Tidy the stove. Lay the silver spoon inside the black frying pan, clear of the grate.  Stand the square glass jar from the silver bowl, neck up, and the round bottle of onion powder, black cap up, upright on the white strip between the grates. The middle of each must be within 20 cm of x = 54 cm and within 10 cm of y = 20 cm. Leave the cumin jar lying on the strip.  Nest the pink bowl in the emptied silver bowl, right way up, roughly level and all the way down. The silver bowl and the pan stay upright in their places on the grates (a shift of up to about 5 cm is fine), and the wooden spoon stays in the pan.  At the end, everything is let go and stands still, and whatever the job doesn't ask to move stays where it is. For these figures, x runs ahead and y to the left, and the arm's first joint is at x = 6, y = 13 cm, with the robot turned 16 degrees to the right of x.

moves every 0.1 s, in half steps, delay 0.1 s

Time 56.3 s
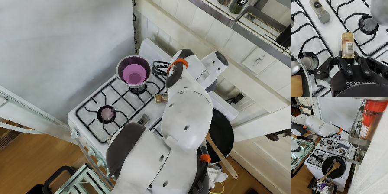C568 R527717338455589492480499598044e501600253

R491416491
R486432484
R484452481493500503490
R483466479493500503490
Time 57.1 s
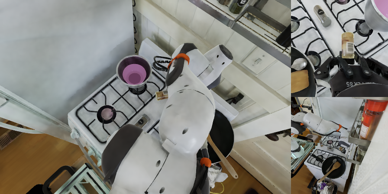C568 R527708339456589492479499598044e500597251

R492486493
R496496495
R496502497
R498506496
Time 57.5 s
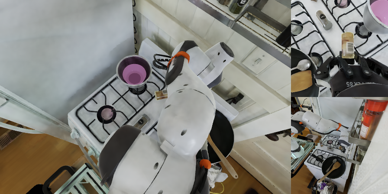C568 R526705338455589490480500598044e499595251

R499506498
hold
R502502504
R503500505
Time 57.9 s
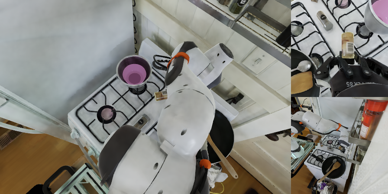C568 R526706337455589490480501598044e499595250

R503500505
R503500505
R503500505
R503500505
R501496497503500488490
R499492489502500477490
R493486477501498464490
R489482463499498452490
R485478458499498445490
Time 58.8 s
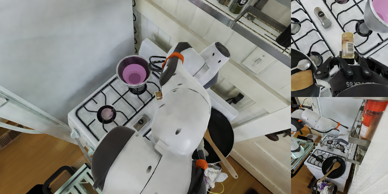C568 R526706338463593493481500598044e495591249

R483478455500498443490
R482480453500496443490
R485482454500496445490
R487484458502496444490
